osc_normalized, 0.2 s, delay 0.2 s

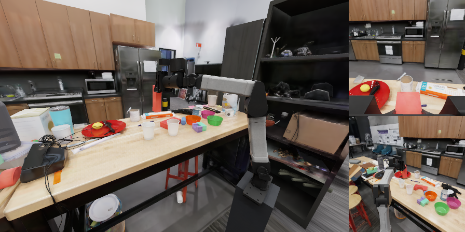R 524 173 281, 99 -6 -9, -6 -100 -3, 28. Camera -53 586 389, 68 -64 -34, -68 -73 2

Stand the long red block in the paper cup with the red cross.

[0.025, 0.053, -0.026, -0.001, -0.007, 0.039, 1.00]
